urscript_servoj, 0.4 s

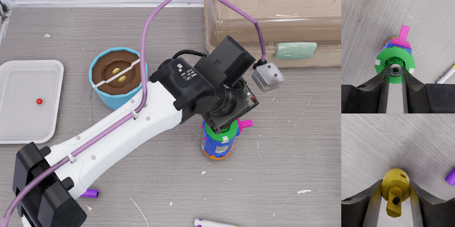R joints -47 79 42 -48 -30 -83, 188 -424 39, 41 30 -86, 61 -79 1, 42. L joints -49 118 114 -55 7 11, 310 -71 167, 24 -46 -85, -88 -47 1, 19. Camera 0 8 856, 42 4 -90, 2 -100 -4
servoj([-0.8127, 1.3809, 0.7299, -0.8464, -0.5254, -1.4446]) # right
rq_move(137) # right
servoj([-0.8550, 2.0661, 1.9863, -0.9560, 0.1146, 0.1890]) # left
rq_move(201) # left

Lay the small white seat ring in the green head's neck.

rq_move(169) # right
servoj([-0.8502, 2.0617, 1.9818, -0.9603, 0.1136, 0.1924]) # left
rq_move(213) # left
